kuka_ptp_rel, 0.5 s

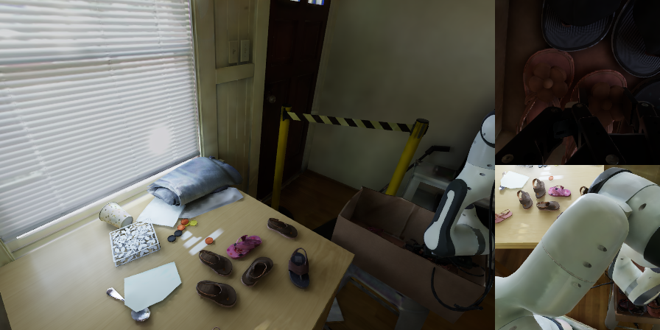R joints -27 62 -8 -128 2 194 25, 332 -281 -87, -2 -13 -99, 84 54 -9, 38. Camera 176 702 754, 73 -45 -52, -51 -86 3

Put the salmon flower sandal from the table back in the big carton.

PTP_REL {A1 -0.29, A2 0.07, A3 0.12, A4 -0.02, A5 -0.31, A6 0.38, A7 -0.13}
GRIP(52.9)
